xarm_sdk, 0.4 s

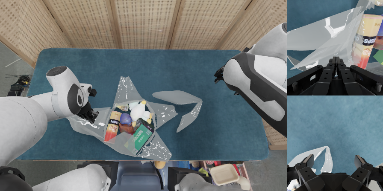R 440 -324 271, 0 0 -100, -52 -85 0, 85. L 276 283 108, -32 -14 -94, -9 -98 18, 2. Camera 139 16 881, 35 2 -94, 8 -100 1
right.set_servo_cartesian([440.0, -323.7, 271.1, 180.0, 0.2, -31.4])
right.set_gripper_position(849)
left.set_servo_cartesian([276.1, 282.5, 108.1, 169.2, 17.2, -8.6])
left.set_gripper_position(16)

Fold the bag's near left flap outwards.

left.set_servo_cartesian([275.3, 206.4, 143.4, 172.5, 17.2, -16.3])
left.set_gripper_position(0)
